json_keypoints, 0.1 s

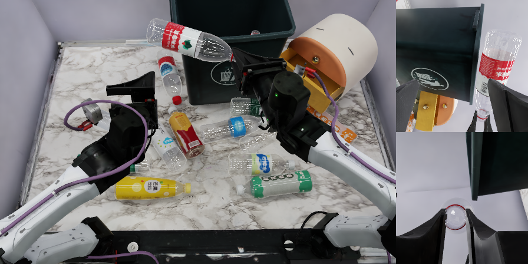R 366 -65 372, 97 23 -3, -4 7 -100, 25. L 307 148 323, 98 8 -19, 19 -3 98, 87. Camera -168 36 974, 48 0 -87, -1 -100 0
{"right": {"points": [249.8, -92.5, 375.5, 367.4, -66.3, 394.8, 365.5, -63.1, 350.1]}, "left": {"points": [189.4, 139.2, 345.7, 317.1, 146.9, 375.9, 296.8, 149.8, 270.7]}}

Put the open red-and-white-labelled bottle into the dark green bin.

{"right": {"points": [284.8, -105.4, 433.3, 398.7, -73.2, 458.1, 402.8, -79.2, 429.1]}, "left": {"points": [239.3, 186.6, 348.1, 368.8, 209.8, 348.6, 322.4, 221.7, 252.4]}}
